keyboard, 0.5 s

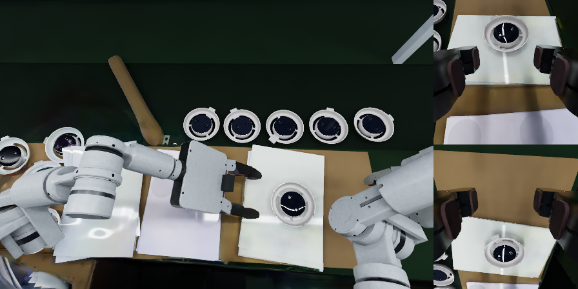R 445 698 75, 0 100 -2, -4 -2 -100, 101. L 83 691 95, 67 74 -8, -15 3 -99, 102. Camera 825, -4 93 35, 100 5 0

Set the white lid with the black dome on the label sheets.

L> d34 f11 s4 k1 e1 l3
